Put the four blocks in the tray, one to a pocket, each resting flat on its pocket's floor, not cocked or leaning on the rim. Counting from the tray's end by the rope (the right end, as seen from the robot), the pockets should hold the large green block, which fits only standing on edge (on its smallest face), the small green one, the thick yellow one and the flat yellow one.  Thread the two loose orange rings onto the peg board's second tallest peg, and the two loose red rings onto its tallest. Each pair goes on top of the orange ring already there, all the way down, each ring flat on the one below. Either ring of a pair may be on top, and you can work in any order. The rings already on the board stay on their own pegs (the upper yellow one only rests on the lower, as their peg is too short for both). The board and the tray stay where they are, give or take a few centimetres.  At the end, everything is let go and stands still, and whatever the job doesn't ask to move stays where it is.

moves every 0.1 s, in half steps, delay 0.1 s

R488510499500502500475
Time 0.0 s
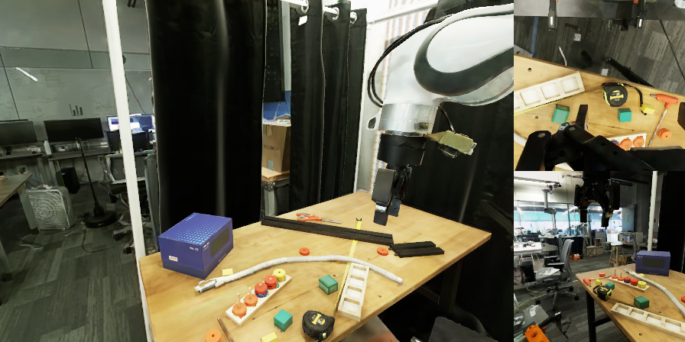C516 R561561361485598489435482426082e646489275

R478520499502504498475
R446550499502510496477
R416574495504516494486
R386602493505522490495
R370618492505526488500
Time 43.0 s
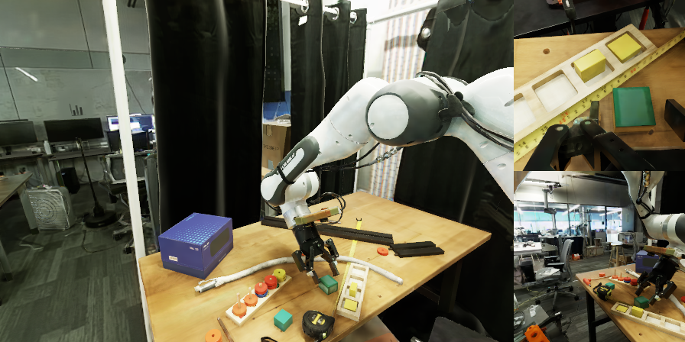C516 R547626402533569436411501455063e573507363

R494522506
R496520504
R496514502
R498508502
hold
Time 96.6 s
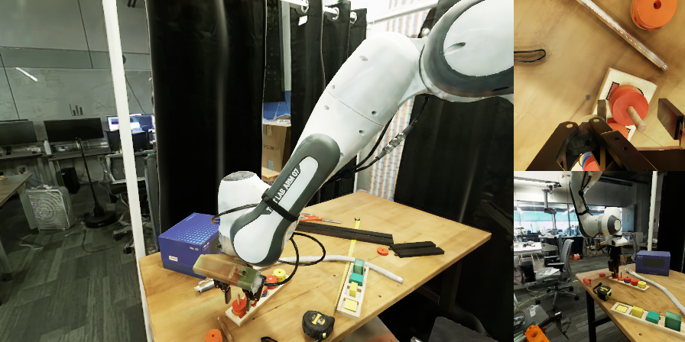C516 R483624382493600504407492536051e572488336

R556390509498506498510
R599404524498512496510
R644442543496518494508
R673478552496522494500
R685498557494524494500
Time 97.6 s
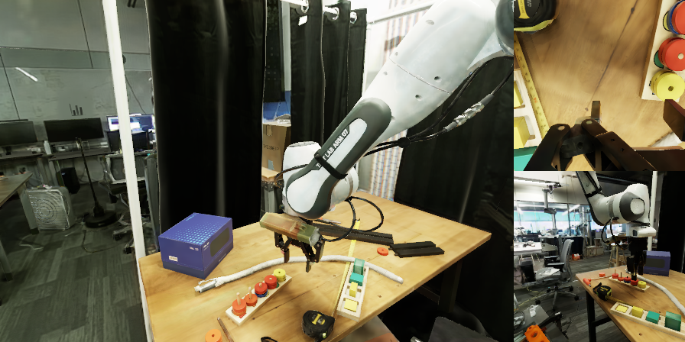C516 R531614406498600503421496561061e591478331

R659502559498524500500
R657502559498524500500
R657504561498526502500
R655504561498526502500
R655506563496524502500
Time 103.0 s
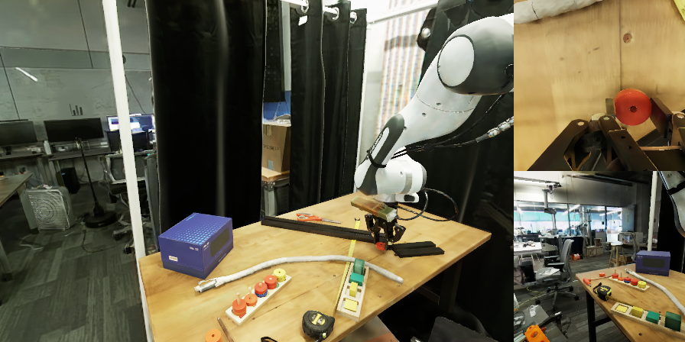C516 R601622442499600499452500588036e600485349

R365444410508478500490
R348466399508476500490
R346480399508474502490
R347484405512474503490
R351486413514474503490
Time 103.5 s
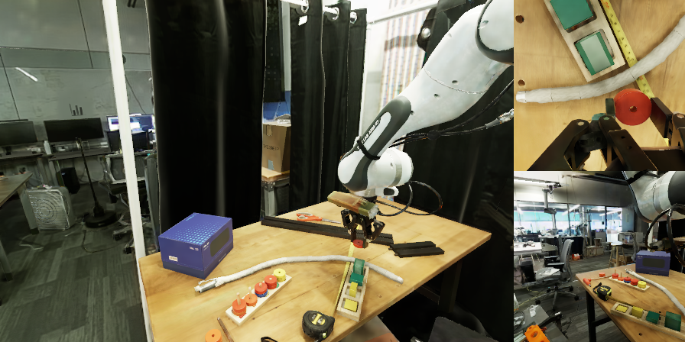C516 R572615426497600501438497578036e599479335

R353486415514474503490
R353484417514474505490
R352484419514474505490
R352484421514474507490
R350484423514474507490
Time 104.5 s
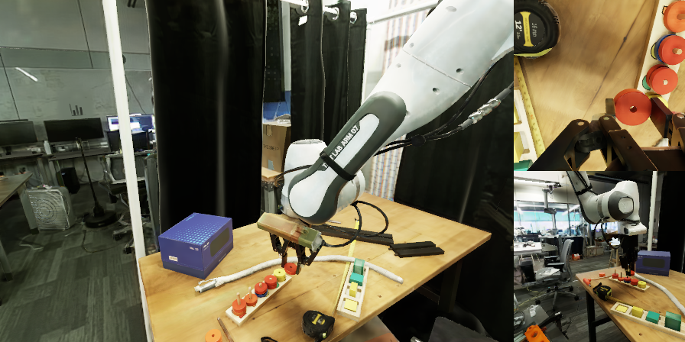C516 R513609393489599508414487550036e591477325

R341496445510474509490
R358508456508478506490
R372516464508482506490
R401532482506488506490
R424544494506492506490
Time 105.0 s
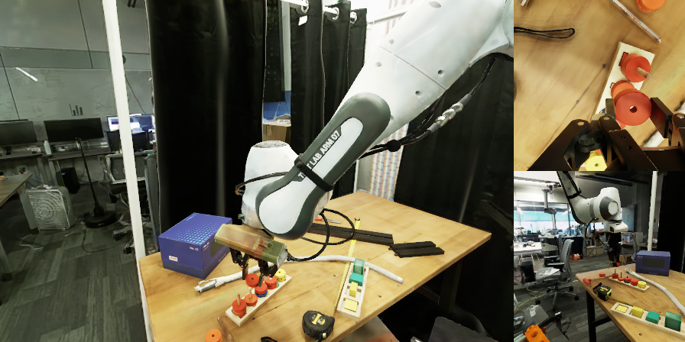C516 R490608381485598509408483536036e584479326

R454544501504496504490
R476538503
R482524503
R484512505504502504490
R484504505504502504490
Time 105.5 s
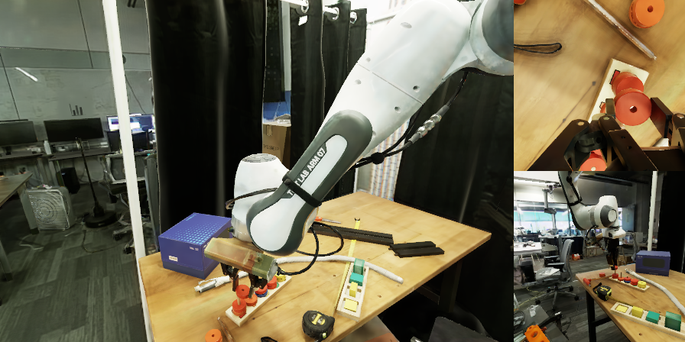C516 R487614380485598508408483534036e579482329

R484502505504502504490
R484502505504500504490
R484504505504500504490
R486504503
R488506501
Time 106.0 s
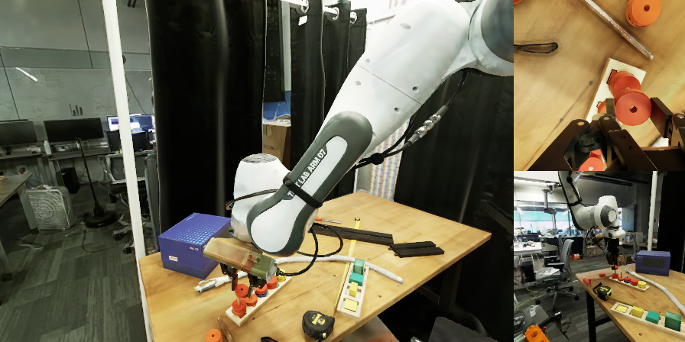C516 R486614381483598510408481534036e579482329

R492504500
R494502500
hold
hold
hold
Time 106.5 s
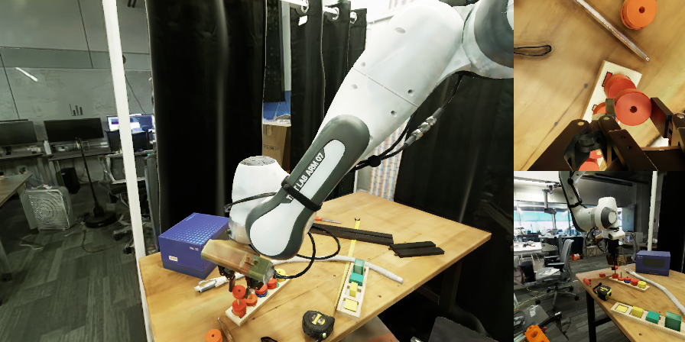C516 R485614381483598510408480534036e578482330

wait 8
R502500502
R500502504
R500504504
R500506504
R498510502
R498512502
R496514502498500498490
R494514504
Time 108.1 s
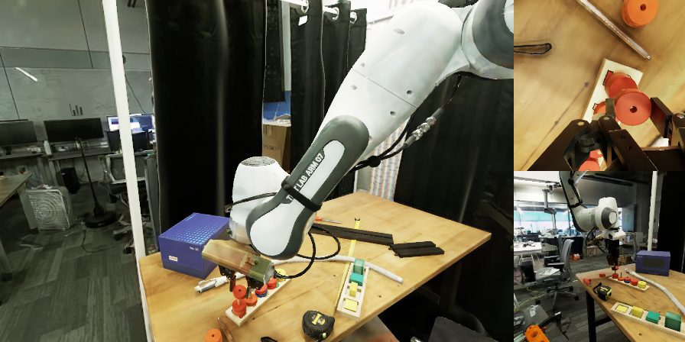C516 R485615381483598510408481534036e578483330

R492510506
R490508505
R490506505
R492506506
R494510504
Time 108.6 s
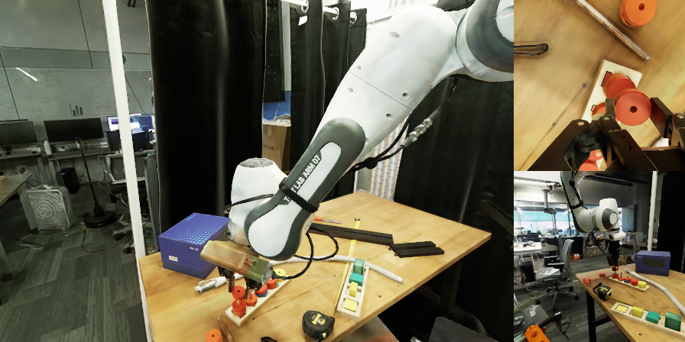C516 R484616382483598510408481535036e577483331

R498512502
R498510502
R498508502
R496506502
R496504502
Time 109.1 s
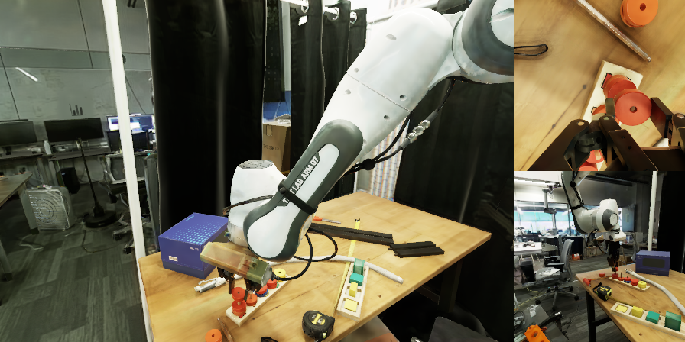C516 R484617382484598509408481535036e576484331

R496504502
R498504502
hold
hold
hold
hold
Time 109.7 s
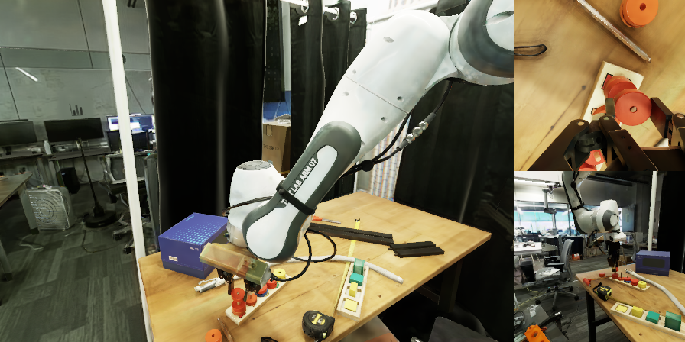C516 R484617382484598509408482535036e576484332

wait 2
R500504500496500496490
R500510500495500490490
R500514500493500488490
R500518500491500485490
R500522498491500485490
R502526496491500485490
R502528494493500490490
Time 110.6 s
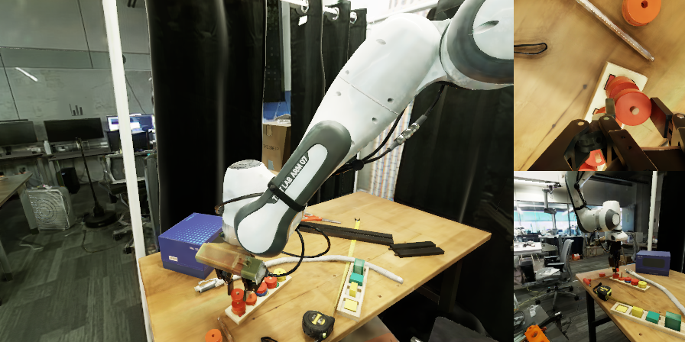C516 R484619383490599506407488536036e574486333

R500528494496500494490
R500520494
R500512496
R500506496
hold
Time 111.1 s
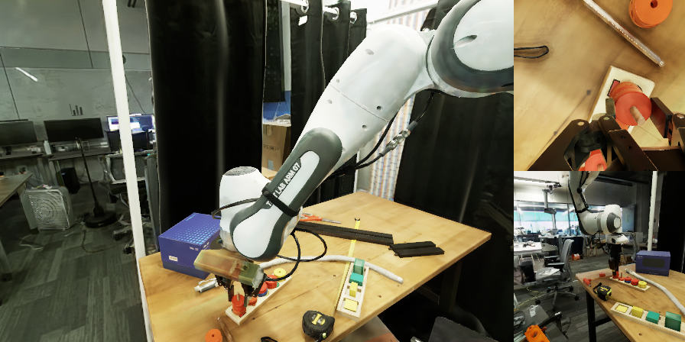C516 R484623382493600504407492536036e572488335

R500502498500500500515
R500502498500500500515
R500502498500500500515
R500502498500500500511
hold
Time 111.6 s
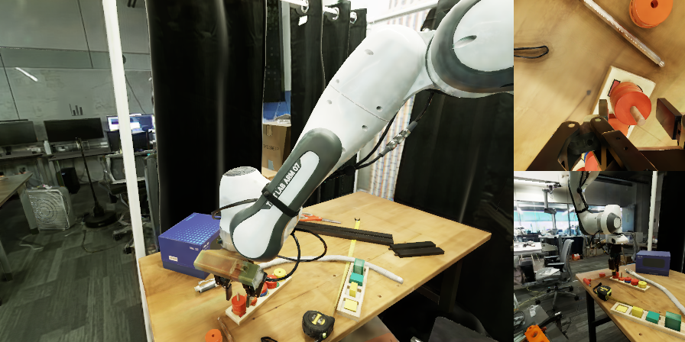C516 R484623382493600504407492536051e571488335

hold
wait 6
R500484498
R502470498
R501434488
R503400478498502498500
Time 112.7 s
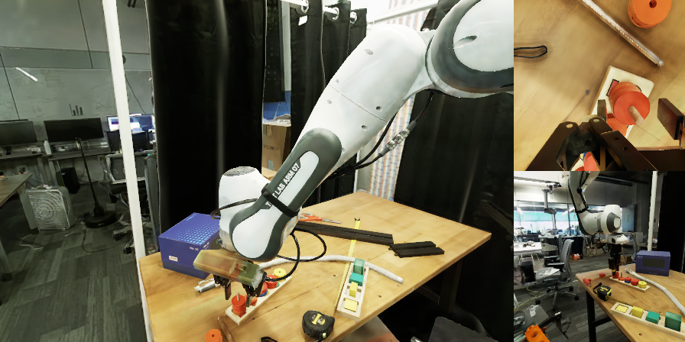C516 R483621383492600505407491536051e572487334

R488424437494502492510
R470462398493504488510
R457508383491504487508
R454542389491504487500
R460560426493502488500
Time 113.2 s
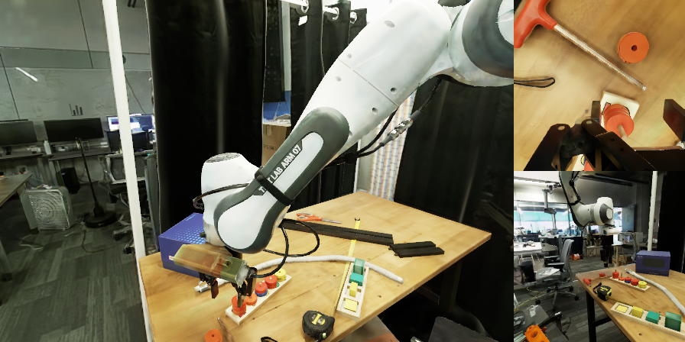C516 R477614367496600502408495538061e572486329

R464566458495502490500
R471562488496502492500
R476554505498502494500
R479542511
R483534511
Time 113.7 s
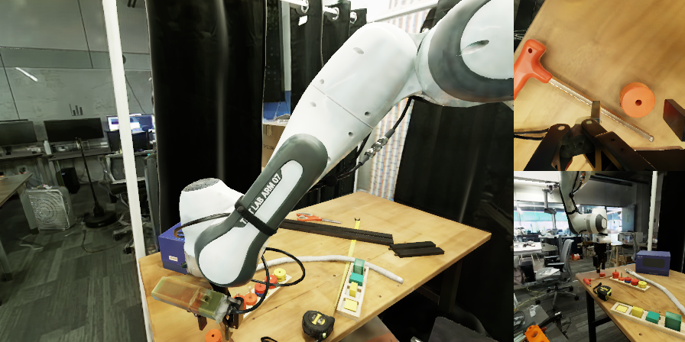C516 R472626361500600499408500539061e564491331

R489524509
R494518508
R496510506
R496504506
R496502506
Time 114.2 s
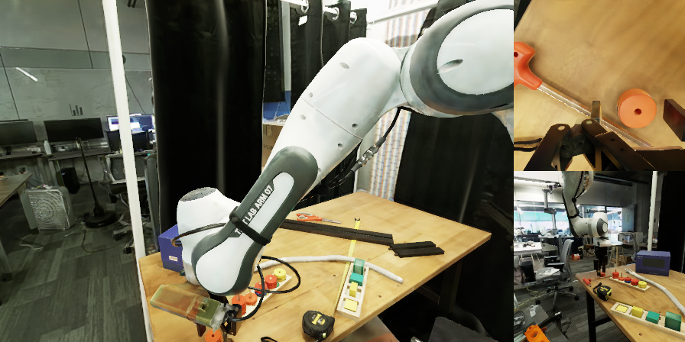C516 R471629362501600499408501540061e562493332

R496500506
R496500506
R496500506
R496502504
R498502504
hold
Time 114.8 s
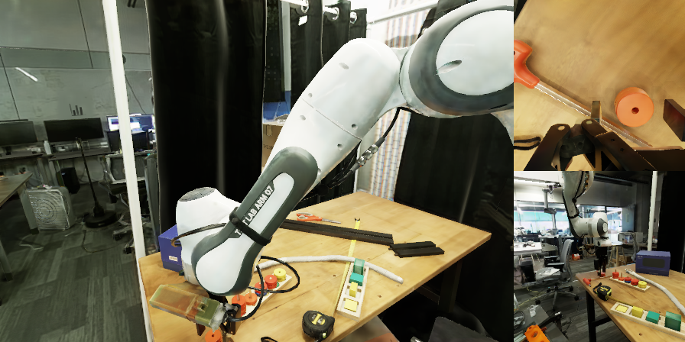C516 R471629362500600500408501539061e561494333

hold
hold
hold
hold
R500500500500500500460
R500500500500500500460
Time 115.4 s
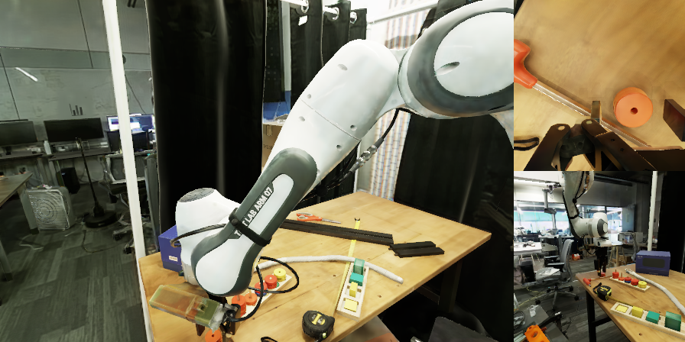C516 R471629363500600500408500539059e561494333

R500500500500500500460
R500500500500500500460
R500500500500500500460
R502500498500500500464
R502500498500500500464
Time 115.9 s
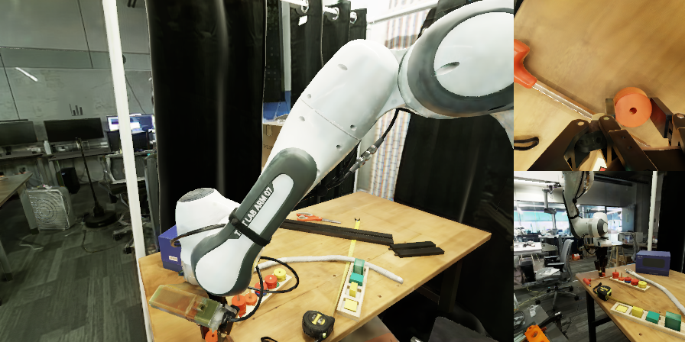C516 R471629363500600500408500539036e562493332

R502500498500500500464
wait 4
R502486498
R502474498
R506436500
R508402500
R521372511500498502490
R537356518500498502490
R563368546504498508490
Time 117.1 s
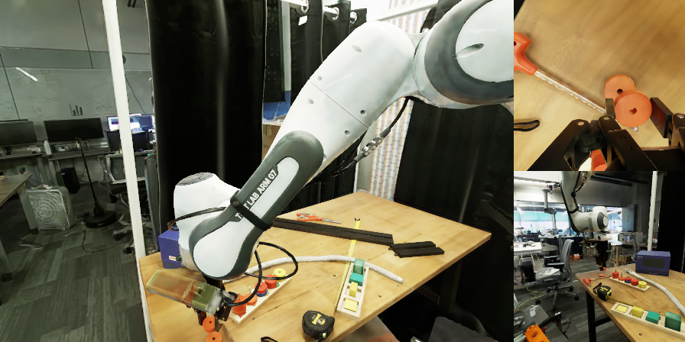C516 R470619365498600502408497539036e566490331

R590390569505496512490
R607434584507496514490
R611470593509496517490
R594508578507494516490
R577530559505494514490
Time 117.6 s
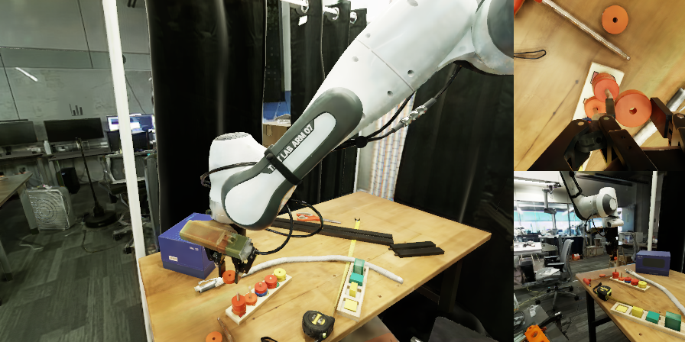C516 R483603384489599510409486539036e579482328

R552546533503494510490
R535554520502496508490
R518554507500496506490
R510554503500496504490
R510544501
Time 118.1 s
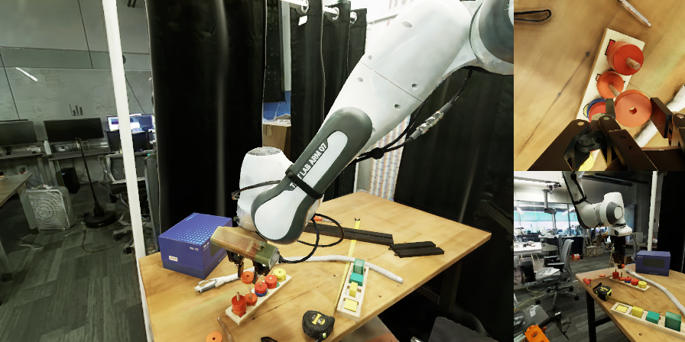C516 R490613389484598512410481538036e580482330

R512532497
R510516499
R508504500
R508498500
R508496502
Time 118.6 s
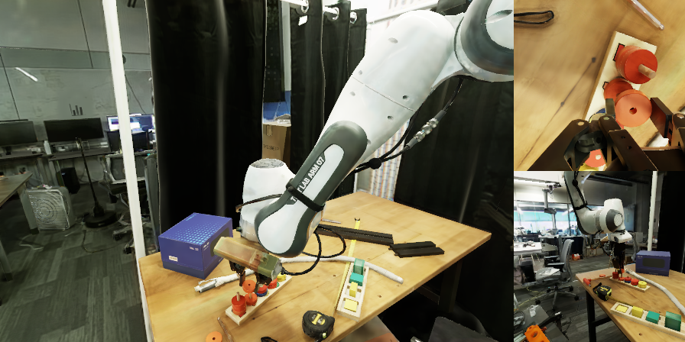C516 R491617389484598512410480538036e578483332

R508496500
R508496500
R506496498
R504496498
R502494498
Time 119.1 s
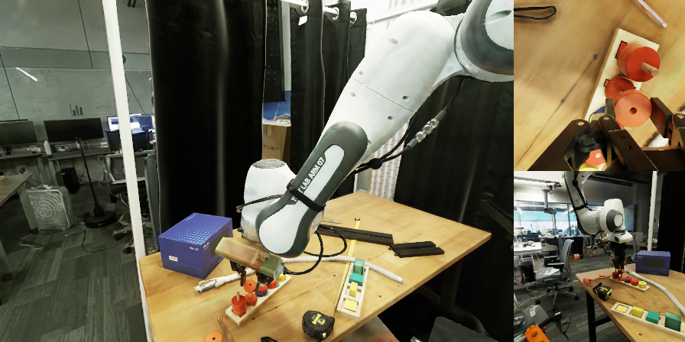C516 R491618389484598512409480536036e578483332

R502494498
R502496498
hold
hold
hold
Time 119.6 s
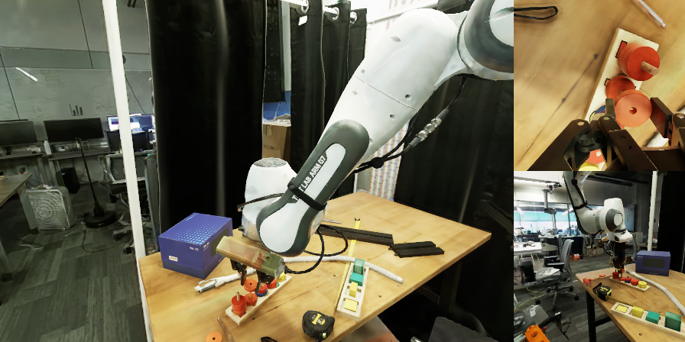C516 R492617389483598512409480536036e579483332

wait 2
R500502502
R500504504
R500506504
R498508504
R498510504
R496514504
R496516504
R494518506498500498490
R492516506
R490516507
R487514509
R485512511
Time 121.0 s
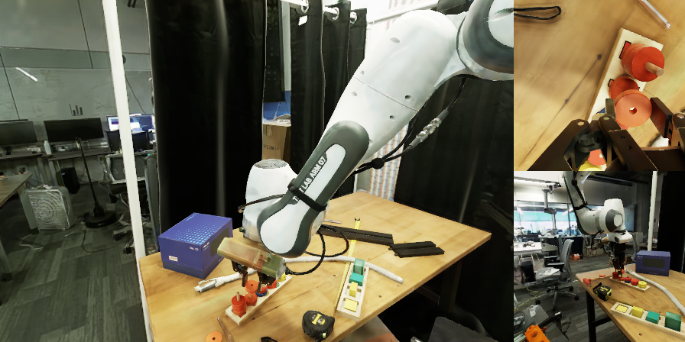C516 R492618389484598511409481537036e579483332

R485514511
R485516511
R485516511
R485514511
R485512511
R485512511
R487510509
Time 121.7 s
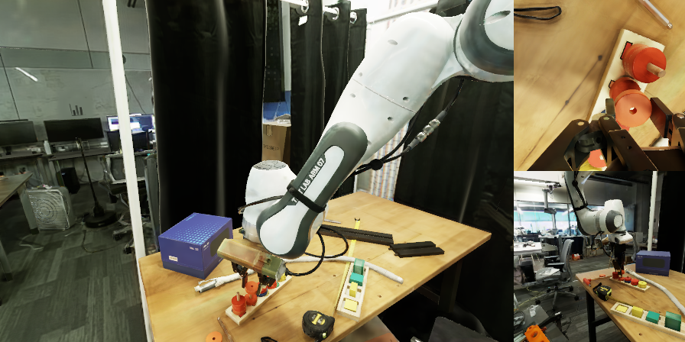C516 R492619389484598511409481537036e578484332

R492510508
R496508504
R498504502
hold
R502496498
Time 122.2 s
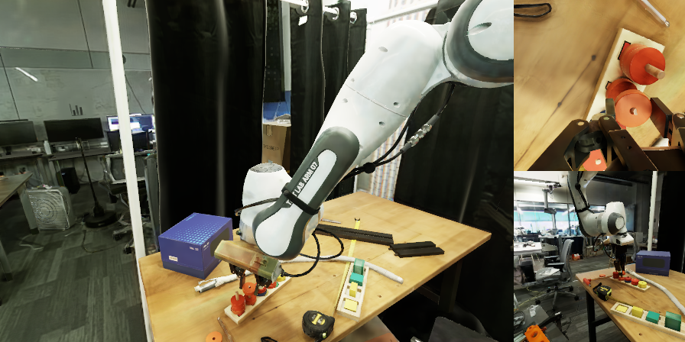C516 R490621390484598511409481537036e576485334

R502496498
R502496498
R502496498
R502496498
R502496498
R502496498
R502496498
R502496498
R502496498
R502496498
R502496498
R504498498
R504498496
R504500496
R504502496
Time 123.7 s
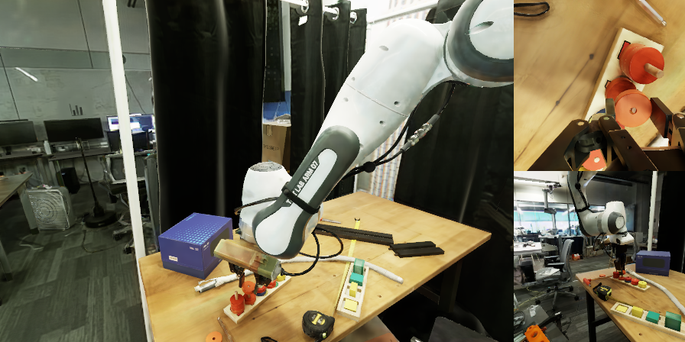C516 R490620391484598511409481536036e576485334

R504502496
R504506496496502496490
R504512496493502490490
R502514498491500487490
R494516502491500487490
R488520505491500489490
R484526507491500489490
